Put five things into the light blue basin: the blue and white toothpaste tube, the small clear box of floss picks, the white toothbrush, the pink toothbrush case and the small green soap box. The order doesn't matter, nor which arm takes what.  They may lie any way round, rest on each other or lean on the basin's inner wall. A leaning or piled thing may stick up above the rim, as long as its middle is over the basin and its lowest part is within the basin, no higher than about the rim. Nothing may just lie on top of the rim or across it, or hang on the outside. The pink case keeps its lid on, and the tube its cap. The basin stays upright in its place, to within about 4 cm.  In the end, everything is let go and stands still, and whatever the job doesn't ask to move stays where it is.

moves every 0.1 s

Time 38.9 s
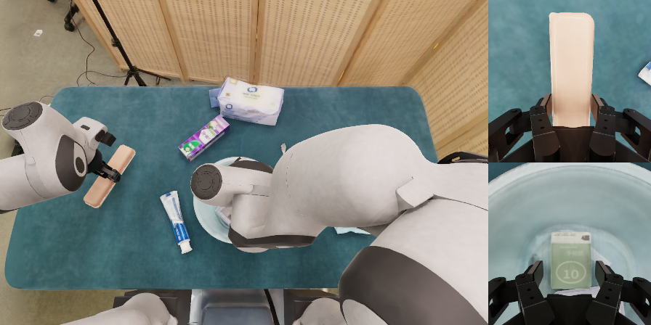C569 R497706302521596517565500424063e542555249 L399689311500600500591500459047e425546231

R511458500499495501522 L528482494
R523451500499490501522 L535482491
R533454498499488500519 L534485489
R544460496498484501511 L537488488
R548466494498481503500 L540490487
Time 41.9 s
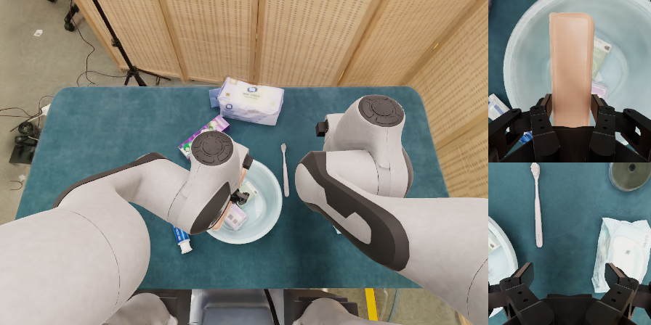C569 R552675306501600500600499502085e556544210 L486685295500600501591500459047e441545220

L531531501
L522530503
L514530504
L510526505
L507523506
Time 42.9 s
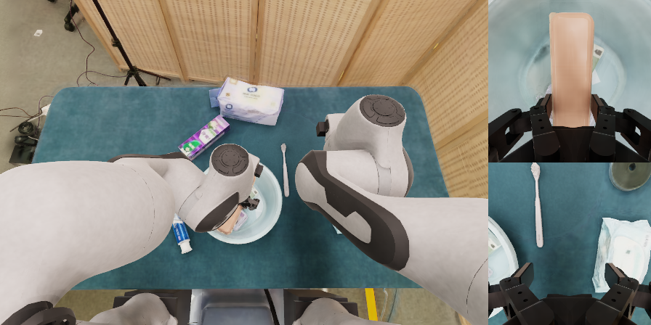C569 R552675306500600500600500502085e556544210 L492698294501600500591499460047e443549237

L504514505
L504514505
L504511504500501501515
L504509504500501501515
L504507504500501501515
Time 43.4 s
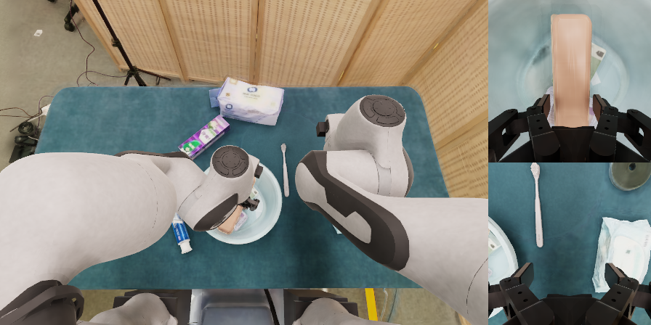C569 R552675306500600500600500502085e556544210 L492700294501600500591500460057e444550240

L504506504500501501509
L504506504
L504506503
L503505502
L502503501
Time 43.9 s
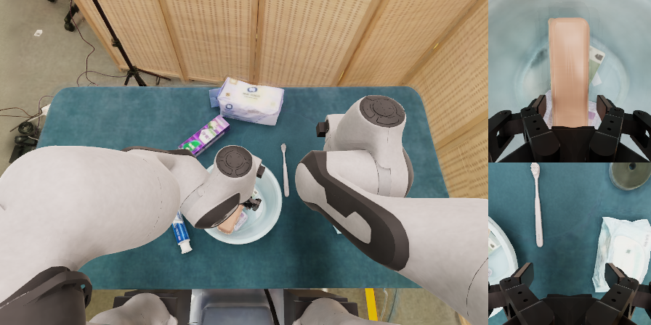C569 R552675306500600500600500502085e556544210 L493702295500600500591500459062e444551242

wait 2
L499498500
L499498500
L499498500
L499498500
L499498500
L499498500
L498498500
L498498500
L499498500
L498498499
L498499499
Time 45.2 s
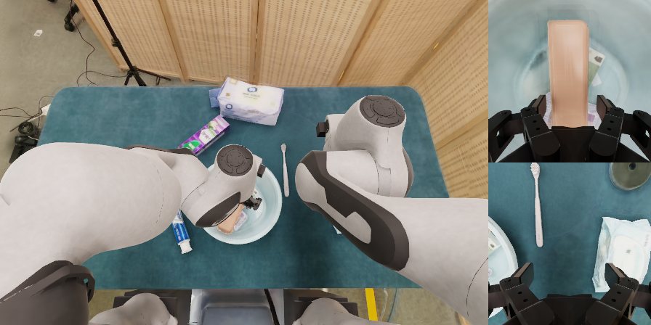C569 R552675306500600500600500502085e556544210 L494702295500600500591500459062e444551243

L498499499
L498500498
L498500498
L498500498
L498500498
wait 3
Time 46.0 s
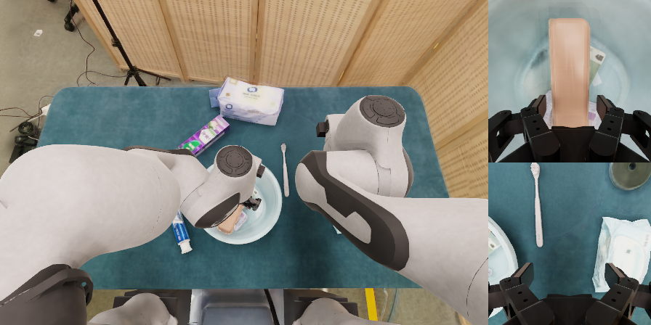C569 R552675306500600500600500502085e556544210 L493702295500600500591500459062e444550242

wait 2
L500486500
L500471500
L490461498498496500500
L479456498497492499500
L475462497497492499500
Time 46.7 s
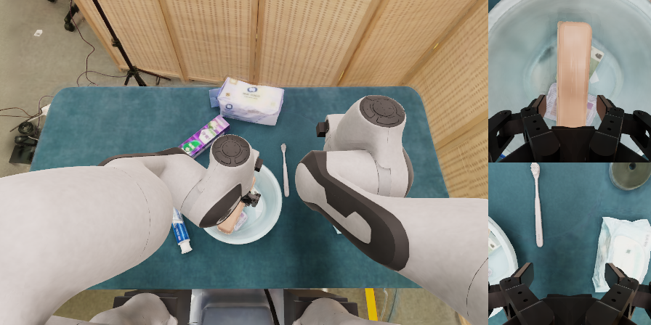C569 R552675306500600500600500502085e556544210 L491692295500600498593499464062e443547232

L466470495496489499500
L461478492495486499500
L457484491493483498500
L454488491493482497500
R494508507500500500460 L454491492493481496500
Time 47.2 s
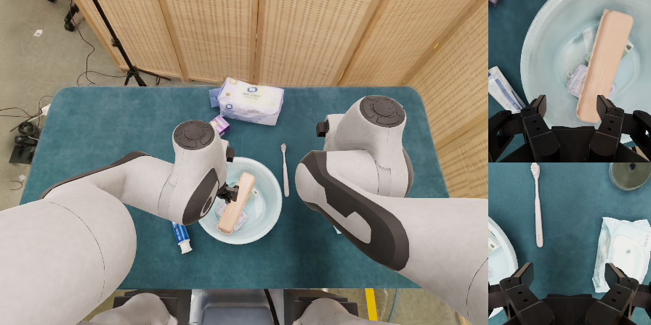C569 R552675306500600500600500502083e556544211 L476685293502600491599497485062e439545219

R487516515500500500460 L455493492493481495500
R480525522500500500460 L457496491493481494500
R475531527499500500463 L458498491493481494500
R472535531498500500472 L459501491494481494500
R472536533498500500481 L460504491494480493500
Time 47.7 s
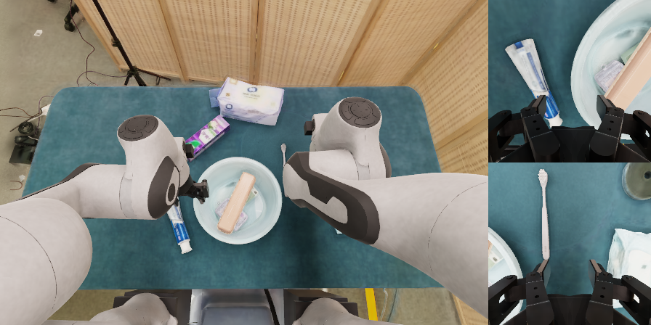C569 R545683312501600502600499502042e554545222 L459684290510598484599492512062e436544214

R472537534498500500489 L461508490494480493500
R474538533 L462512490494480492500
R481528526 L475510493496486494500
R484527523 L481514493497488494500
R486524522 L486517495497490495500
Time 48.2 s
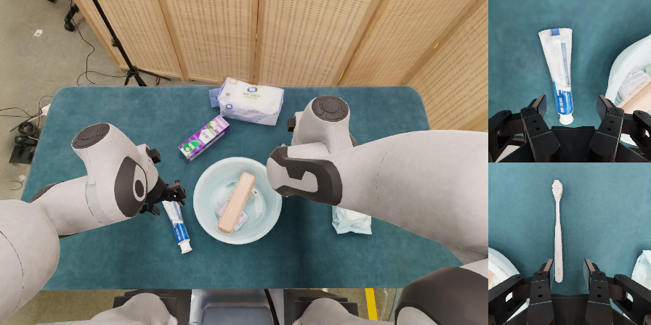C569 R538694320500600500600500502036e551549239 L446687286520596482593487534062e434544214

R487523521 L487519496498491495500
R490517517 L490517499499493496500
R492516514 L494519501500495497500
R494515512 L497519502500497498500
R495514511 L499519502
